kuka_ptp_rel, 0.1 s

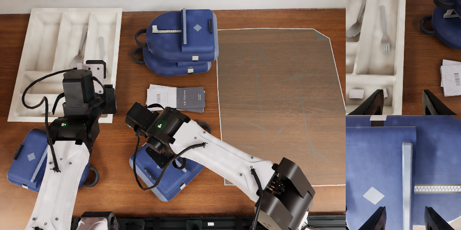R joints 58 117 99 -71 1 12, 216 87 115, 1 1 -100, 71 -70 0, 37. L joints 3 71 53 -26 0 0, 362 272 194, 69 5 -72, 6 -100 0, 37. Camera 59 55 896, 32 3 -95, 5 -100 -2

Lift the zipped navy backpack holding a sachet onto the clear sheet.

R: PTP_REL {A1 -0.02, A2 0.06, A3 -0.36, A4 0.45, A5 0.00, A6 -0.02}
R: GRIP(37.8)
L: GRIP(37.2)
